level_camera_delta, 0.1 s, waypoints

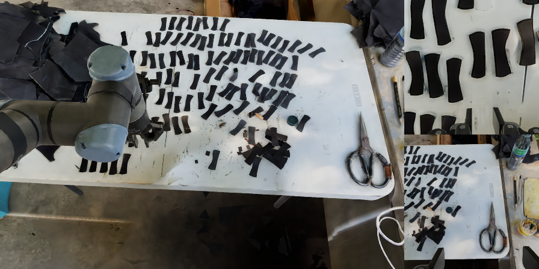R 373 340 210, 3 87 49, 100 0 -6, 88. L -159 715 322, 0 100 -3, 100 0 2, 27. Camera 753, 0 90 44, 100 0 0

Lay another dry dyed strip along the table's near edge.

L596507558500484501499
